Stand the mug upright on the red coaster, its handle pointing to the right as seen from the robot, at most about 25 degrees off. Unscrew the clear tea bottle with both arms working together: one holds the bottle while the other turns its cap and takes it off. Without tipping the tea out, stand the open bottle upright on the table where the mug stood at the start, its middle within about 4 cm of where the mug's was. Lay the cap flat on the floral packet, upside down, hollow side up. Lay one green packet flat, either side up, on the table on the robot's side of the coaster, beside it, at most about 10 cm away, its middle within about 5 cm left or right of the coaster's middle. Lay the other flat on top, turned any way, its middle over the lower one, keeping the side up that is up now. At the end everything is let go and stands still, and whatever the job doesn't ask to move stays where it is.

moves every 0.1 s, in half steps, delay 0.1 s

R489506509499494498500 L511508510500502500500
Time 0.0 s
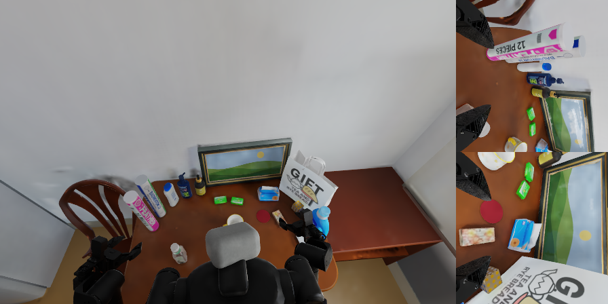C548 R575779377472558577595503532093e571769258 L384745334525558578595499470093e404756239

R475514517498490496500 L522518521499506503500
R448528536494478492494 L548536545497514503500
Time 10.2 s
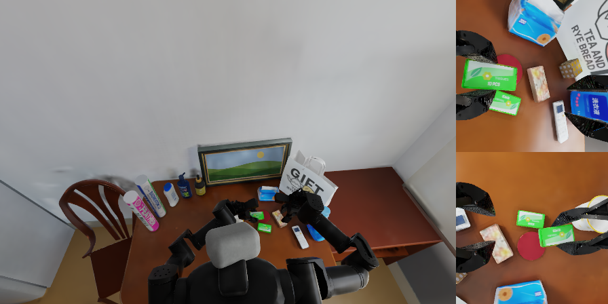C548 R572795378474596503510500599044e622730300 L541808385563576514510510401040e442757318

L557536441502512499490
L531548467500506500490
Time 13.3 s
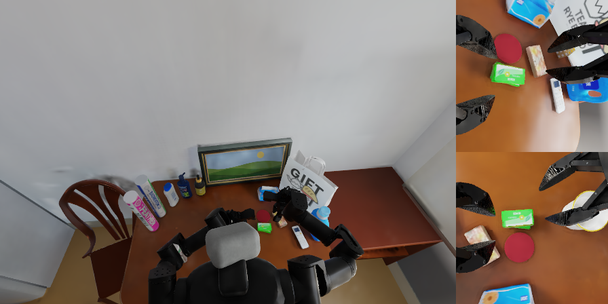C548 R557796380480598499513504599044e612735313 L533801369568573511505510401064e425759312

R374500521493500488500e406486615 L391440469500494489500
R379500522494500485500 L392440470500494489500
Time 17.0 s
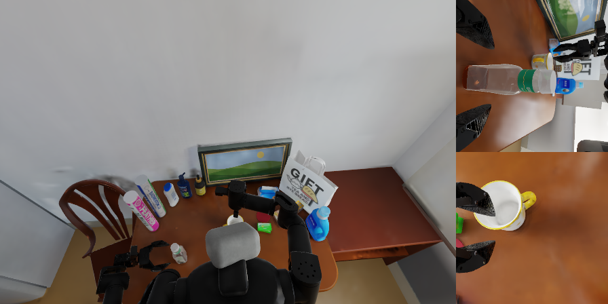C548 R505804388498599488519513597044e561726348 L418801331591535523524501403091e389745245

R496542491 L555520507
R498528494 L538510508
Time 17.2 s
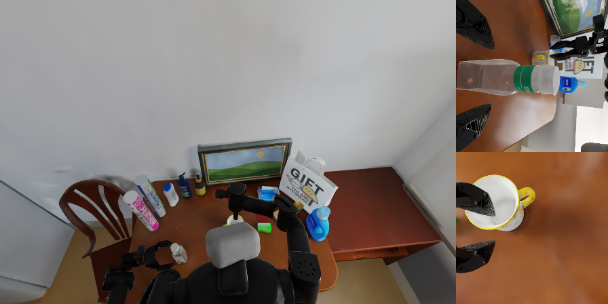C548 R505810387498599487519513597044e560730347 L425804332591535522524500403091e389746245

R498512501500500500460 L518504505499500498460
R497506499500500500460 L508500503501500497460
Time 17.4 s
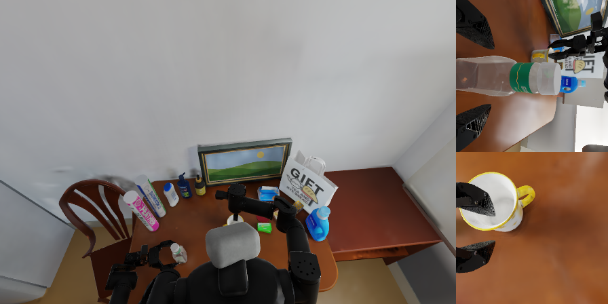C548 R505812386498599487519513597039e560731346 L428804333591535522523500403089e390747245

R497502499500500500467 L503500501500500500460
R500502500500500500487 L500500500500500500460
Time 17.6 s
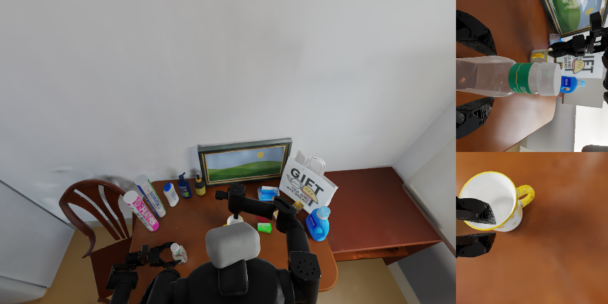C548 R505812386498599487519513597010e560731346 L428805333591534522524500403062e390747245

R500500500500500500495 L500500500500500500460
R500500500500500500495 L500500500500500500460
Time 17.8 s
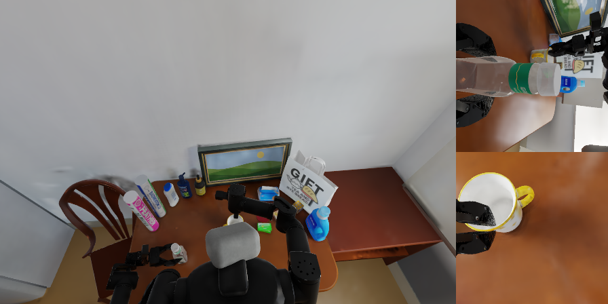C548 R505812386498599487519513597007e560731346 L428805333591534522523500403052e390747245

R500500500500500500495 L500500500500500500460
L500500500500500500460
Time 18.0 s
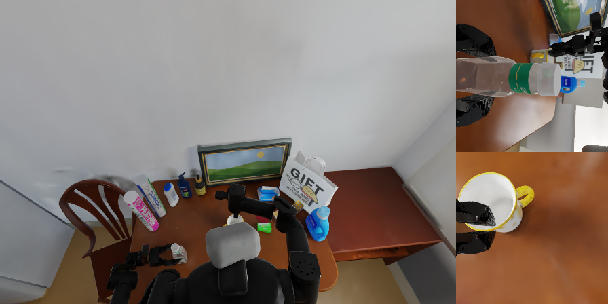C548 R505812386498599487519513597007e560731346 L428805333591534522524500403051e390747245

hold
hold
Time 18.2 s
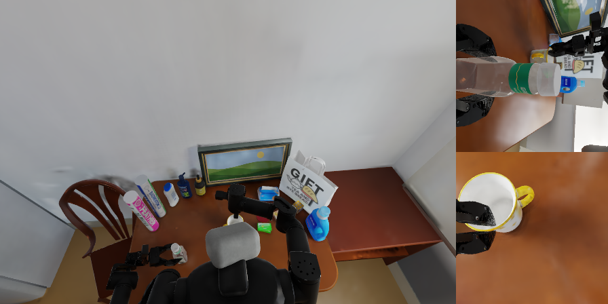C548 R505812386498599487519513597007e560731346 L428804333591534522524500403051e390747245

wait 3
R500488500 L503488503
R500474500 L506478504
R500450504500482500495 L524460516
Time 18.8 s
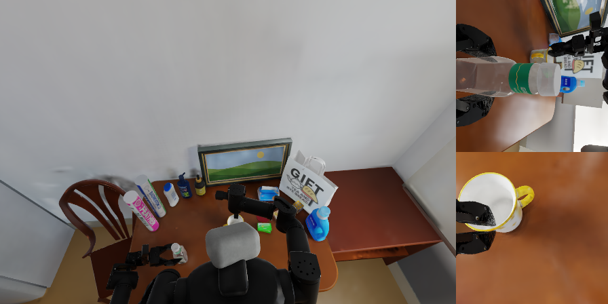C548 R505811386498599487519513597007e560730347 L429803333591534522523500403051e390747244

R504434509501466502495 L540450528500496500490
R513436516503440501495 L568450541502494499490
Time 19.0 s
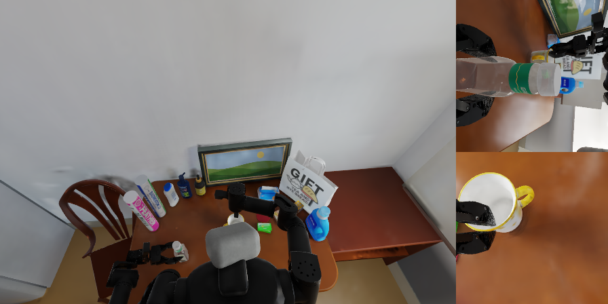C548 R505806386499599486510514599007e562727348 L432800335591534523525499403051e389745243

R519444518502418499495 L587460550502492499490
R525462513501410497495 L602466554502492499490
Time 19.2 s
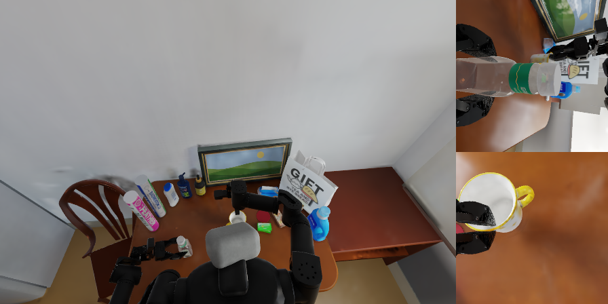C548 R506800388501599487484513598007e567721350 L438795340590535526528500404051e389744243

R527476512502406499495 L608468558502492499490e520530515
R534488503500406500495 L610466559502492499490e527540523
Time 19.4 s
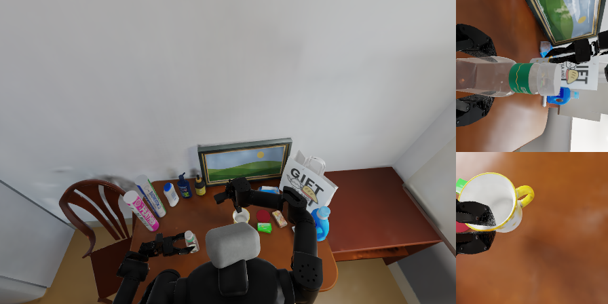C548 R508797389506599489451513586007e572716350 L448793346589535530532499405051e390746244

R537494499501406497495 L612464563503490497490
R543496499501406497495 L611464561503490497490
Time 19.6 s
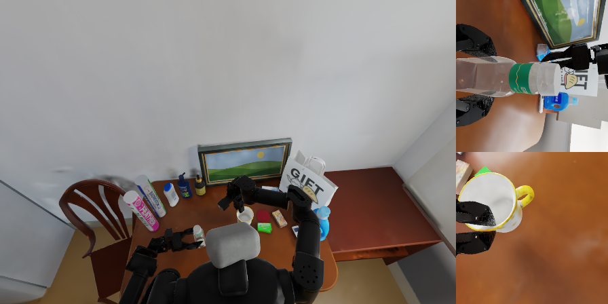C548 R511796388509599491423513562007e576714350 L459790353587535534536499407051e392750247

R547496497500406500495 L612466558502492499490
R555496496502408499495 L613464560502492499490
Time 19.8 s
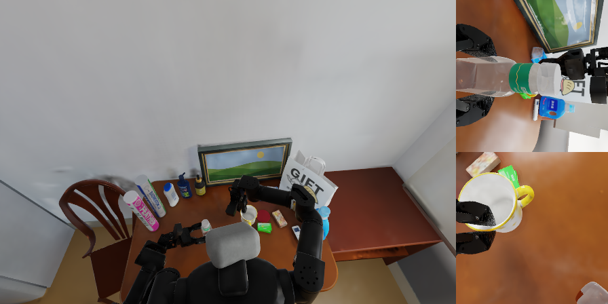C548 R515796387512599495405513530007e579711349 L470788359586536538540499409051e395754251

R559496494502408499495 L614462562503492497490
R565496494500406500495 L607466556503492497490e563552565
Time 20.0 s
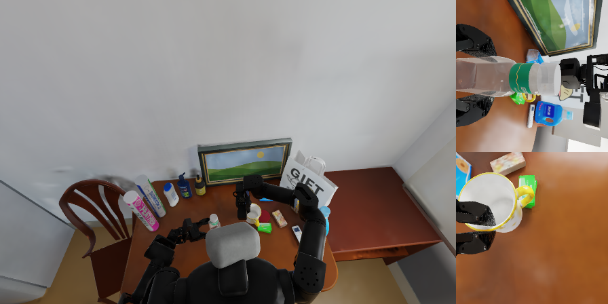C548 R520796386513599500401513494007e582709349 L480785366584536541544500410051e399759258

R571496498502408499495 L600468551503492497490e567546560
R576504500502408499495 L574472536503496497490
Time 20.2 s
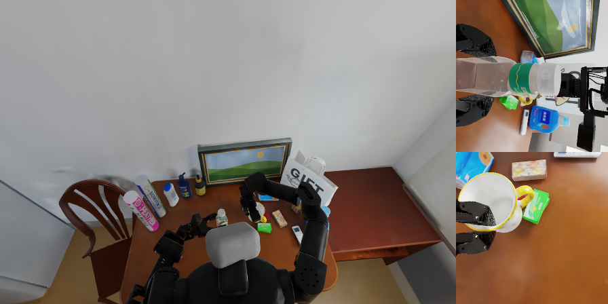C548 R527797385512599505410513459007e584707348 L490783372582535544548500412051e405764264

R574510501500406500495 L551480524502498499490
R564522501501420502495 L523492514
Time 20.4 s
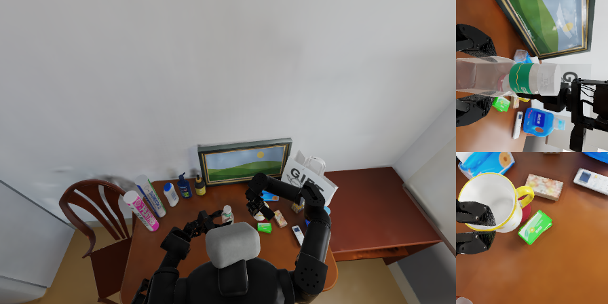C548 R536798385510599509429514431007e586707347 L497781375582535546549500413051e409766268

R558534499499424503495e564506466 L512492502
R550544500500440500495e555484472 L502496499
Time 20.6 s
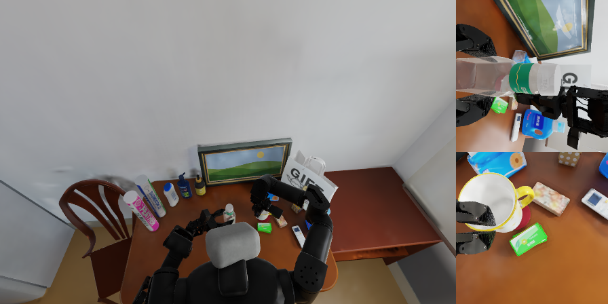C548 R540801385506599511445513417007e590709345 L499780376582535546549500413051e411767270

R545548498501450497495e543476479
R529542496499468498495e526480489
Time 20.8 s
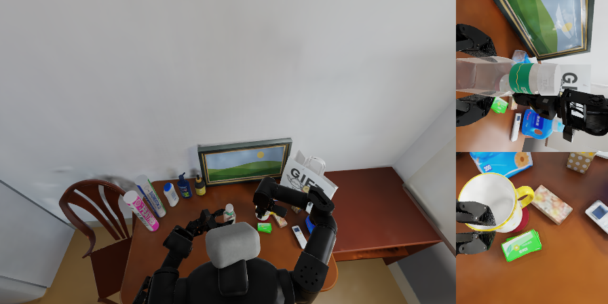C548 R544805386504599512458513410007e594709343 L499780376582535546549500413051e411767270

R515532489498488496495
R504516498
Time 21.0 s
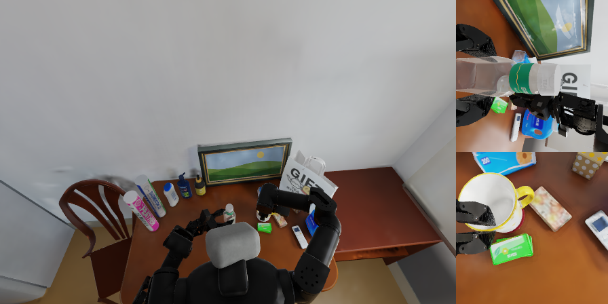C548 R546809385504599512467513407007e596707342 L499780376582535546549500413051e411767270

R496508502
R499504503e497484503
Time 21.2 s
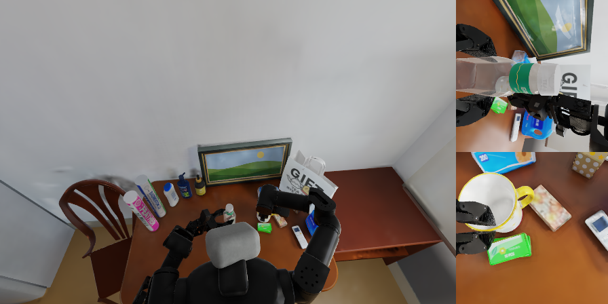C548 R547811384505599512467513406007e596707342 L499780376582535546549500413051e411767270

Re497484503
R500498504
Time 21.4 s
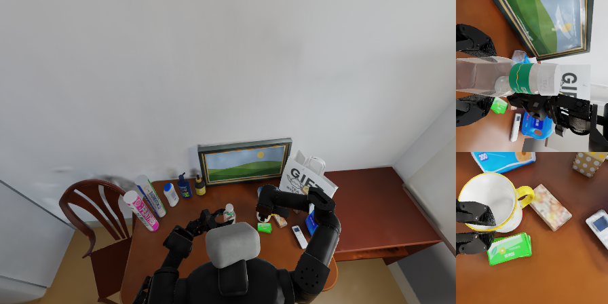C548 R546811384504599512467513406007e595707343 L499780376582535546549500413051e411767270

hold
hold
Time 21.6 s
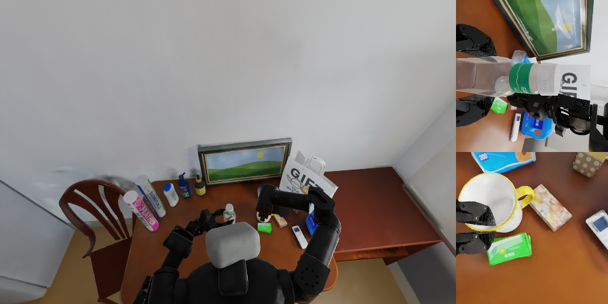C548 R546811384504599512467513406007e595706343 L499780376582535546549500413051e411767270

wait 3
R499500503501500502529
R501500502500500500529
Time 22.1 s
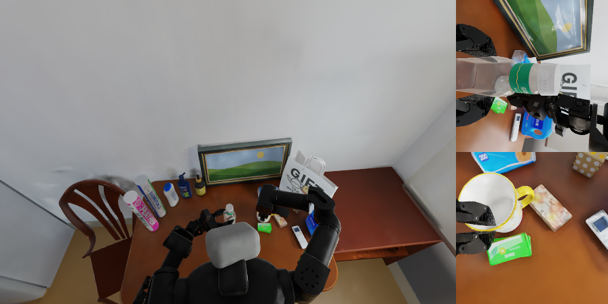C548 R546811385504599512467513406008e595706343 L499780376582535546549500413051e411767270

R504500498500500500523
R502500495498500501509
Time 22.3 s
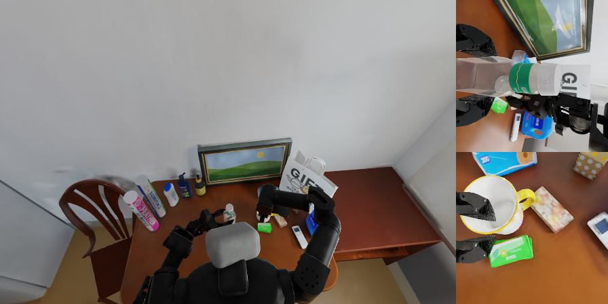C548 R546811385504599513467514407029e595706343 L499780376582535546549500413051e411767270

R499502494
R498500496
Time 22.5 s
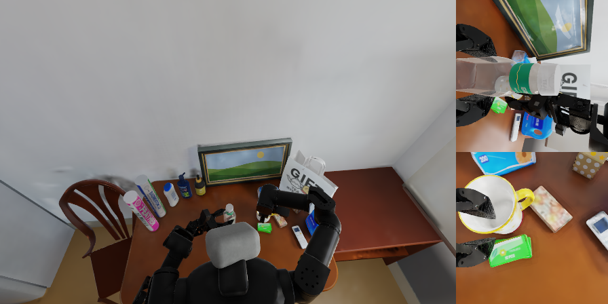C548 R547811385504599513467513407034e595706343 L499780376582535546549500413051e411767270

hold
hold
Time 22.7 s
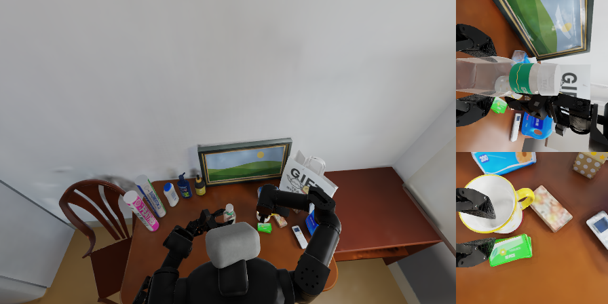C548 R546811385504599512467513406034e595706343 L499780376582535546549500413051e411767270

R499482498
R498464496
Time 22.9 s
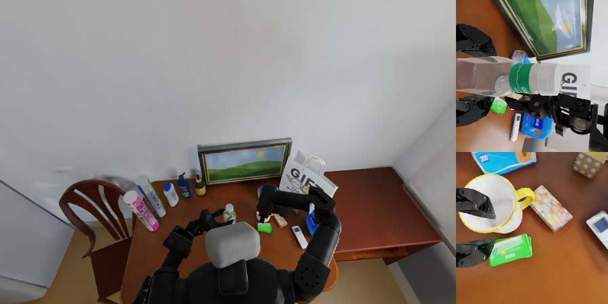C548 R546811384504599512467513406034e596705343 L499780376582535546549500413051e411767270

R483436490510502509500
R469418483519504520500e555466466
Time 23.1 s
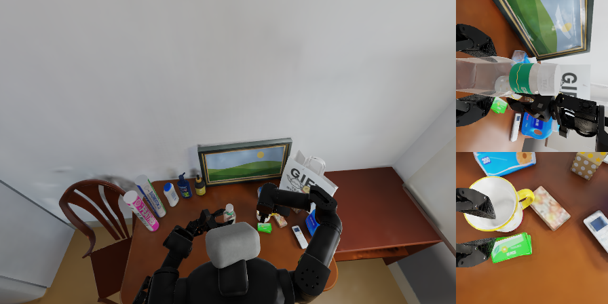C548 R546806383503599513467514407034e597704342 L499780376582535546549500413051e411767270

R445422467533510542500e599484421
R431430460549516557500
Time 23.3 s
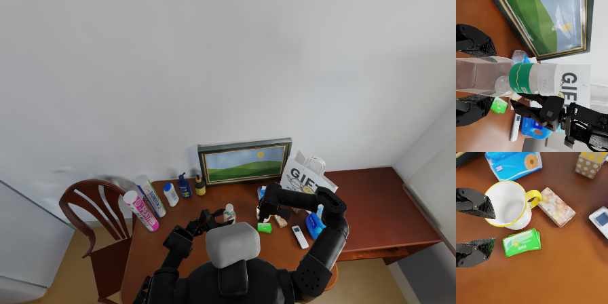C548 R541797382492597523462519409034e605702336 L499780376582535546549500413051e411767270

R427438442551518567517
R423438437555516572517
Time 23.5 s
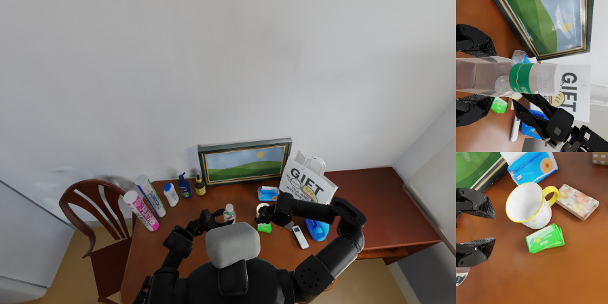C548 R533789379473586544451526417036e617703323 L499780376582535546549500413051e411767270

R434434433555518572527
R440436426550518572519
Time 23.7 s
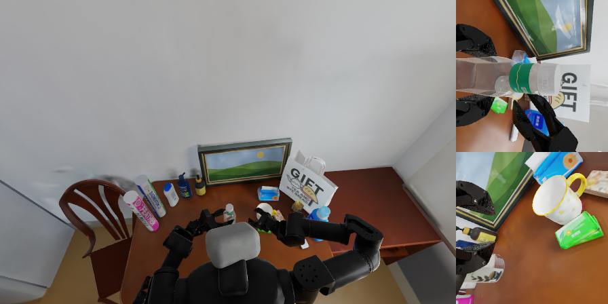C548 R524780377455562564438530428050e625707308 L499780376582535546549500413051e411767270

R438436433551518574517
R437442435551518574510
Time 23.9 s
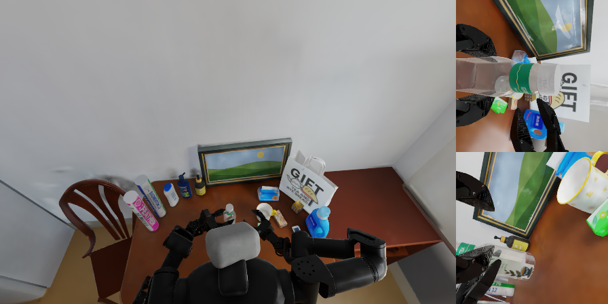C548 R518769372447532579426527439063e627712302 L499780376582535546549500413051e411767270

R431462447547516569505
R422474461545514564500e383666552
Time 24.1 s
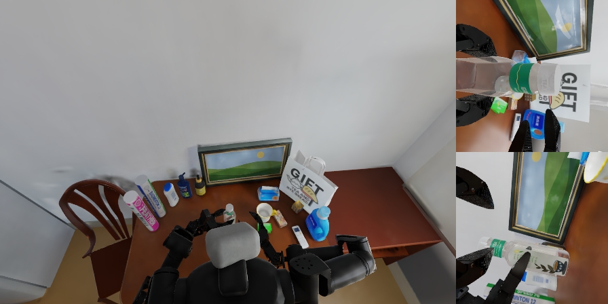C548 R511760367449499586415516449069e621724306 L499780376582535546549500413051e411767270

R436482484534510544500e397626529
R456494495521508528500
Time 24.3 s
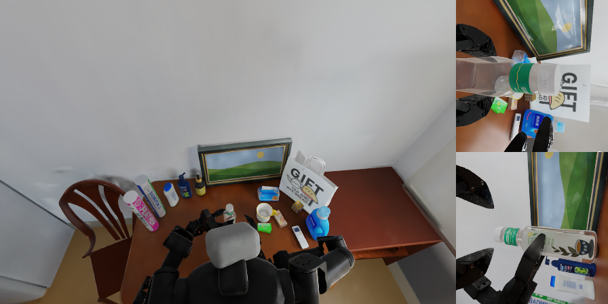C548 R504757363455476586411505455070e610739311 L499780376582535546549500413051e411767270

R481496502512504512500
R492502501
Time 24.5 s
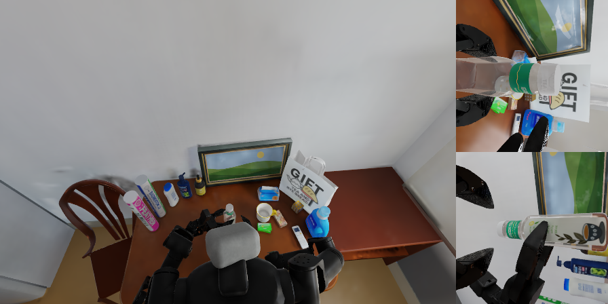C548 R500756363459466585410500457070e604746313 L499780376582535546549500413051e411767270

hold
hold
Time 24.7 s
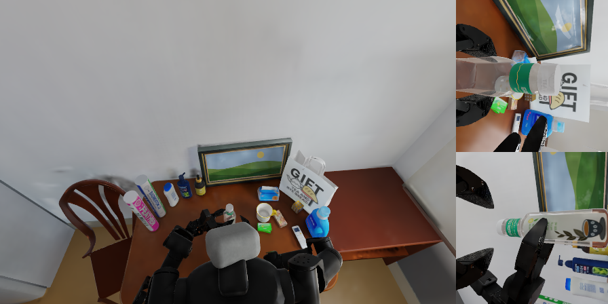C548 R500756363460466585410500457070e603747313 L499780376582535546549500413051e411767270

hold
R496498511
R492494517
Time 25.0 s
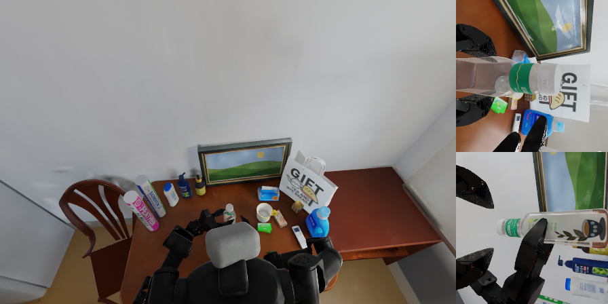C548 R500756363460466585410500457070e602747313 L499780376582535546549500413051e411767270

R486486532
R480482545
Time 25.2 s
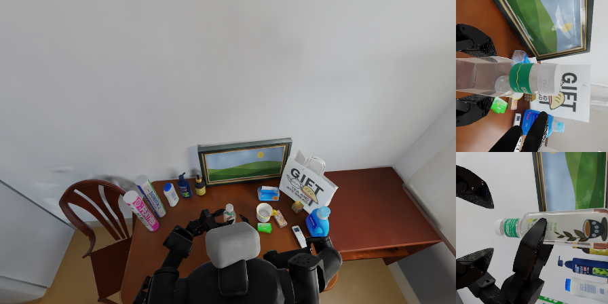C548 R499756365459466585410500457070e602747314 L499780376582535546549500413051e411767270

R476478551
R476478551
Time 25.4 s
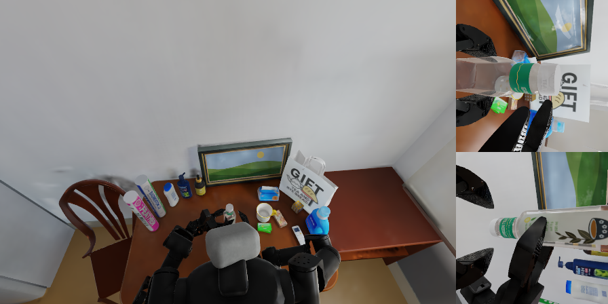C548 R497754370459466585410500457070e601746316 L499780376582535546549500413051e411767270

R483482538
R489486524
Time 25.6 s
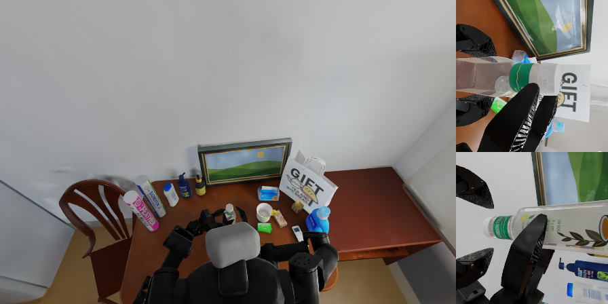C548 R494752375459466585410500457070e599746318 L499780376582535546549500413051e411767270

R494496511500502500460
R498498505500502500460e494496511
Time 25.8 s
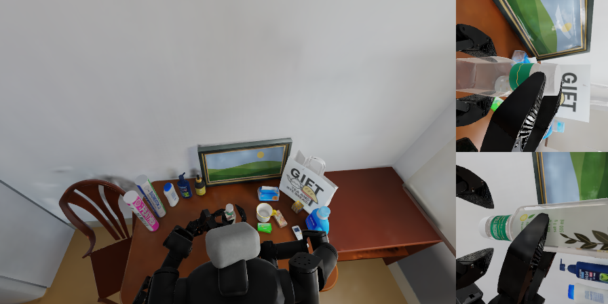C548 R493751377460466585410500457067e598746319 L499780376582535546549500413051e411767270

R499500503500500500460e498494510
R498500501500498500460
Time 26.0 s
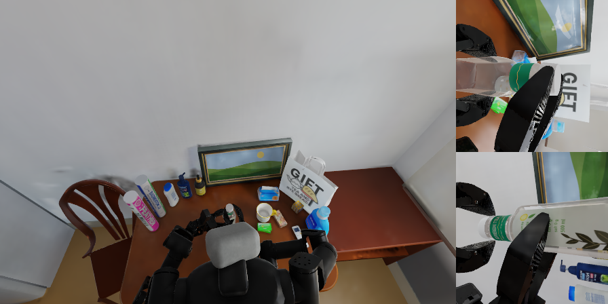C548 R494751377460466585409499458043e598745320 L499780376582535546549500413051e411767270

R498500501500500500460
R498500501500500500460
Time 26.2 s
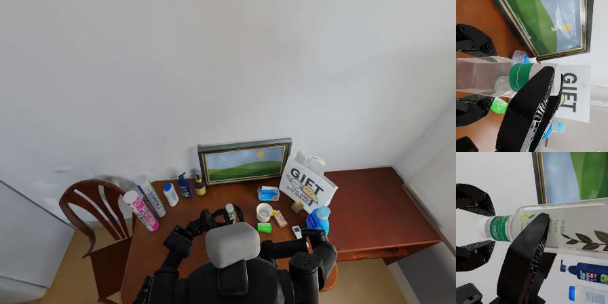C548 R494751377460466585410499457042e598745321 L499780376581535547549500413051e411767270

R498500501500500500460
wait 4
R497500499500492500490
R497500499500484500490
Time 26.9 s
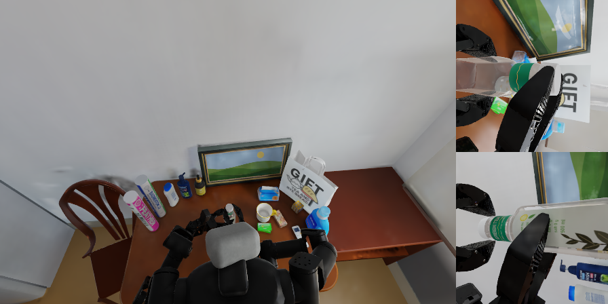C548 R493751377459466585410499457042e598745321 L498780377581535547550500413051e411767270

R498500496501468497490
R497500497501456497490
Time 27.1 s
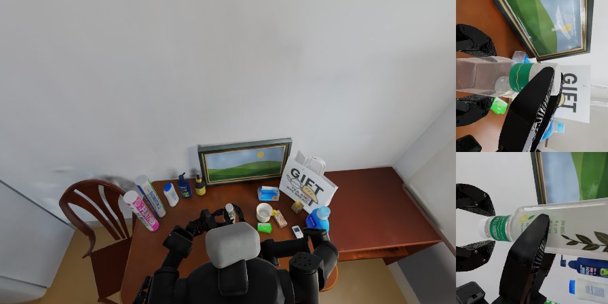C548 R493751377452466581414499449042e600743321 L498780377581535547550500413051e411767270

R498500496502450499490
R498500496502446499490
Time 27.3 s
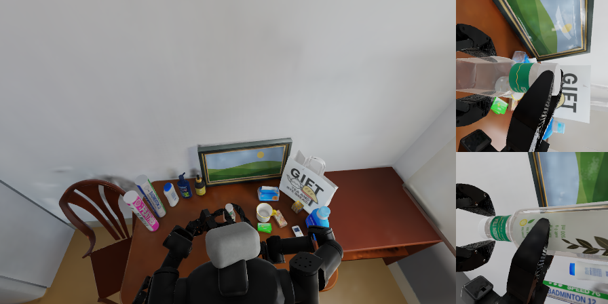C548 R492751377439466571424499435042e604739321 L498780377581535547550500413051e411767270

R498500496502446499490
R500500496502446499490
